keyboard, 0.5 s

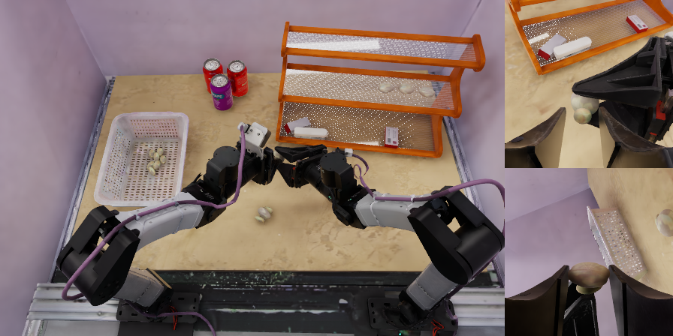R 40 810 510, -52 30 80, -6 92 -38, 42. L 17 792 497, 64 24 73, 77 -14 -62, 35. Camera 963, -4 86 51, 100 4 0

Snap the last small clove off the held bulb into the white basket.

R> r1 x42 L> d1 x35
